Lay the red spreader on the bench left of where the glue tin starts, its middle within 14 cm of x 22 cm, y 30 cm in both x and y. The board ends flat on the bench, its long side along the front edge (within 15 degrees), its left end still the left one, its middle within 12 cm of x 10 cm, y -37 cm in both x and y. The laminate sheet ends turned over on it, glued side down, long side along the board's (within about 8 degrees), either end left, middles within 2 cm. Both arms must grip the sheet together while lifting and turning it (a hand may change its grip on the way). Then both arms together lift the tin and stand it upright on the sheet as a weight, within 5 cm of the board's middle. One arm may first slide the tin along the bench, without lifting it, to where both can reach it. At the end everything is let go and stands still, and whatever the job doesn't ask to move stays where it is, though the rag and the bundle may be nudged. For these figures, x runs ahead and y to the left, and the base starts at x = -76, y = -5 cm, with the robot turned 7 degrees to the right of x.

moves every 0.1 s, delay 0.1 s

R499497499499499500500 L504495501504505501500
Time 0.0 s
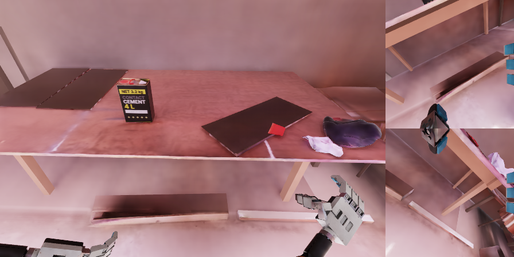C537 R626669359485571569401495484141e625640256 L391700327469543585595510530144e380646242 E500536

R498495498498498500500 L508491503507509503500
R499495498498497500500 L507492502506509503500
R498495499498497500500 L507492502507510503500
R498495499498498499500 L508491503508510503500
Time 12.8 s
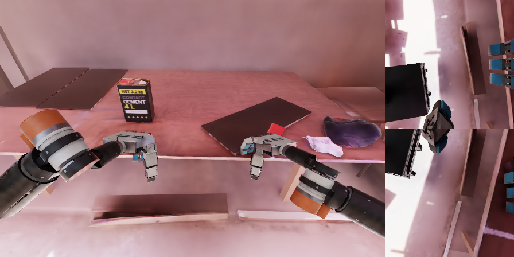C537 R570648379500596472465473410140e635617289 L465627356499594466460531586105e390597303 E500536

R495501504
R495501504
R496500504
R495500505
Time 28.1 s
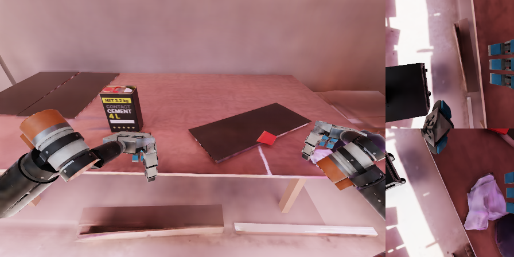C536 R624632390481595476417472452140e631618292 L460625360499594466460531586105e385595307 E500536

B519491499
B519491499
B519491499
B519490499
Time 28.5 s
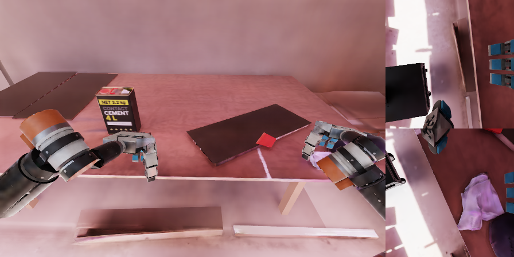C535 R627629388481595476417472452141e635615290 L463622357499594466459531586105e388593304 E500536

B519490499
B519490499
B519491499
B519491499
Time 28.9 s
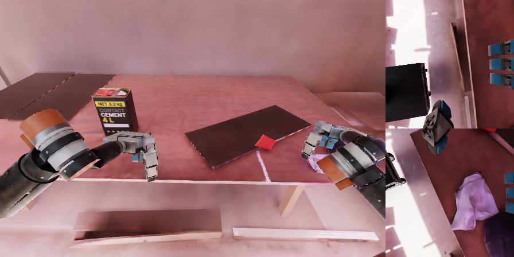C536 R626628385481595476417472452141e633614287 L462620355499594466460531586105e386591303 E500536

B519491498
B519491498
B519491499
B519491499
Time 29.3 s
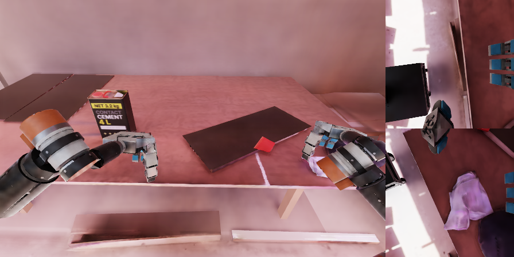C537 R624634387481595476417472452141e631619289 L460626358499594466460531586105e385597305 E500536

B519491499
B519491499
B519491499
B519491499
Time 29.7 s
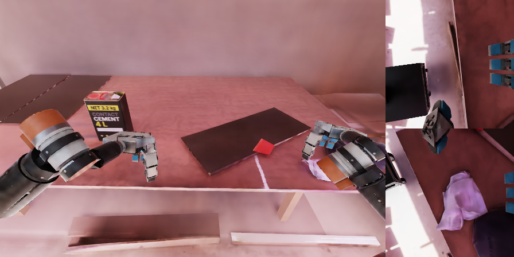C536 R622630391481595476416472453141e628616293 L457623363499594466461531587105e381593312 E500536

B519491499
B519491499
B519491499
B519491499
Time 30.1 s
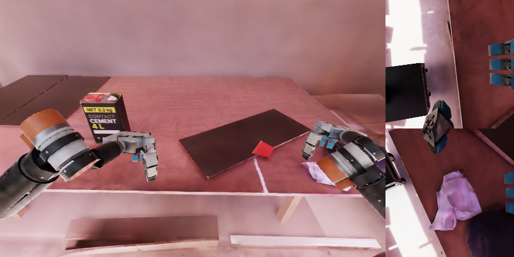C535 R627628389481595476417472452141e633613291 L462620359499594466460531586105e387591307 E500536

B519491499
B519491499
B519491499
B519491499
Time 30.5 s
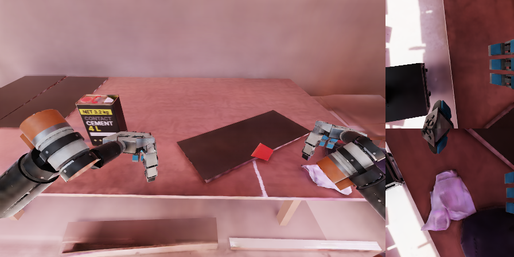C535 R624633387481595476417472451141e632619290 L460625356499594466459531586105e385596303 E500536

B519491499
B520491498
B520491498
B520491499
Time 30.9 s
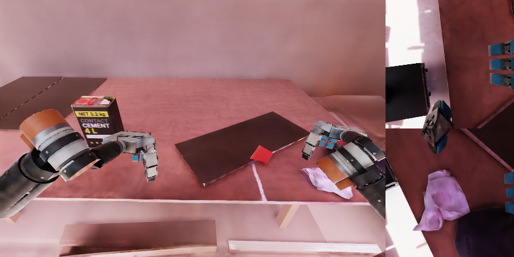C536 R624631389481595476416472453140e630617291 L459624361499594466461531586105e384595309 E500536

B519491499
B519491499
B519491499
B519491499
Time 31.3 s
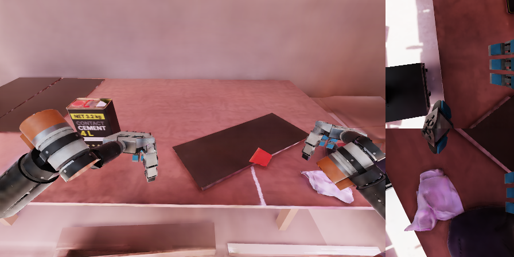C536 R625631387481595476417472452140e632617289 L461623357499594466460531586105e386594305 E500536

B519491499
B519491499
B519491499
B519491499
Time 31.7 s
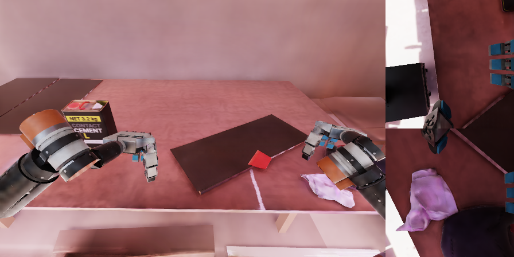C536 R626630387481595476417472453140e633616289 L462622359499594466460531586105e386593306 E500536

B519490499
B519490499
B519491498
B519491498
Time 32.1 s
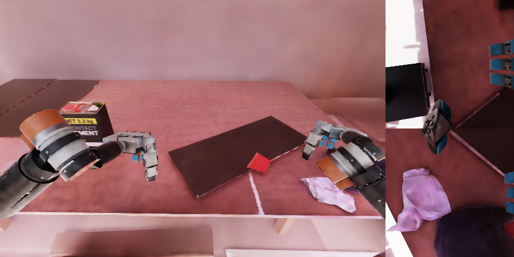C536 R625631387481595476417472452140e631617289 L460623357499594466460531586105e385594305 E500536

B519491499
B519491499
B519491499
B519491499
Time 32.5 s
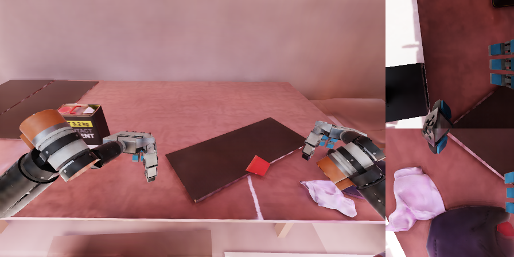C536 R627632389481595476417472452140e635618291 L463625358499594466459531586105e389595305 E500536

B519491499
B519491499
B519491499
B519491499
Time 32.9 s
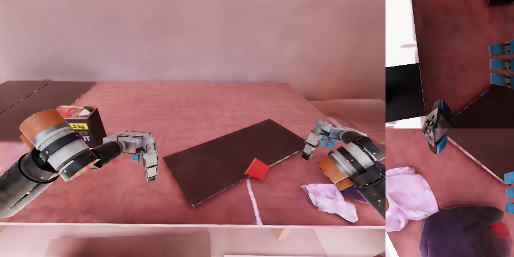C536 R623630387481595476417472452140e630616289 L459622357499594466459531586105e384593304 E500536

B519491499
B519491499
B519491499
B519491499
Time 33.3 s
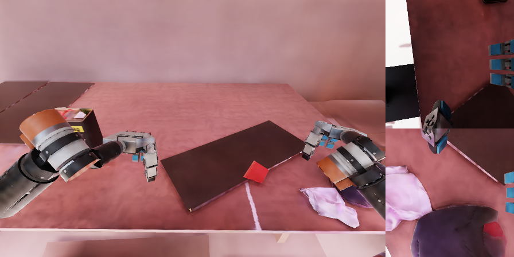C536 R627631392482595476418472451140e635617294 L463624360500594466458531585105e389594306 E500536

B519491499
B519491499
B519491498
B519491499
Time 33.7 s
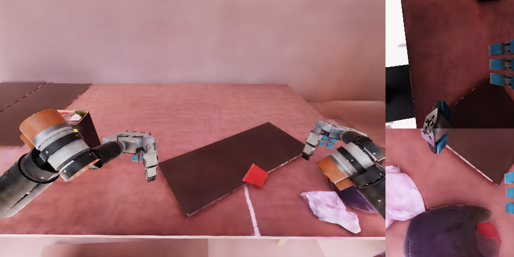C535 R625628389481595476417472452140e632614292 L461620359499594466459531586105e386591306 E500536

B519491499
B519491499
B519491499
B519491498
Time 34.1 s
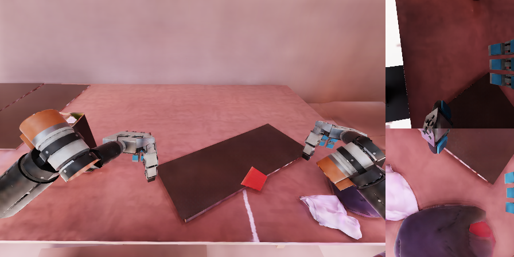C536 R628628393481595476417472451140e636614295 L464621362499594466459531586105e389592309 E500536

B519491499
B515493499
B510495499
B506497499
